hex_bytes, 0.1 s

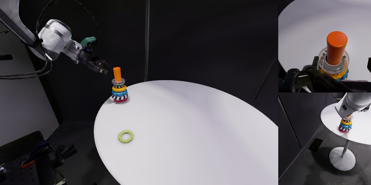R -175 222 672, 82 57 3, 3 0 -100, 88. Camera 428, -1 48 88, 100 2 0

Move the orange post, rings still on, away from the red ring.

81E7FC848800800800000
